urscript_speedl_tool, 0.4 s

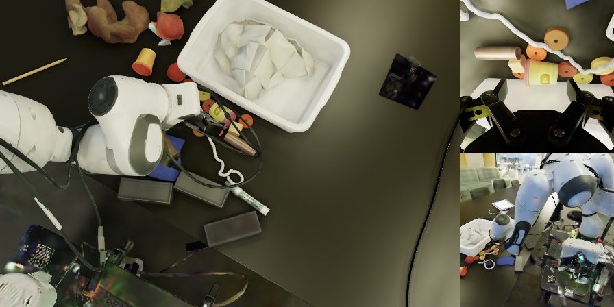R -50 955 379, 49 84 23, -70 22 67, 83. Camera 1029, 0 96 29, 100 0 0

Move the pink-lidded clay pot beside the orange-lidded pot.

speedl(in_tool([-0.009, -0.007, 0.008, 0.00, 0.00, 0.01]), a=5)
rq_move(14)
